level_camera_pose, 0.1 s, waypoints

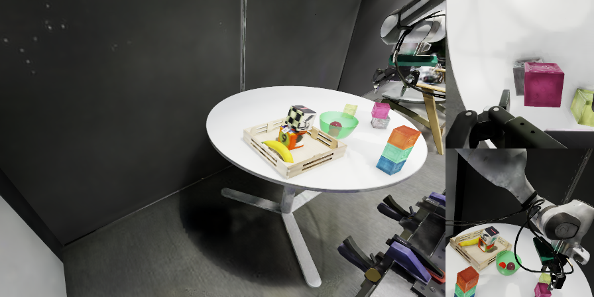R 692 364 880, 4 100 1, -90 3 43, 88. Camera 525, -2 57 82, 100 4 0
R673591470504600501410503543088

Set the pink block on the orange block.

R675593474500600501410500543088
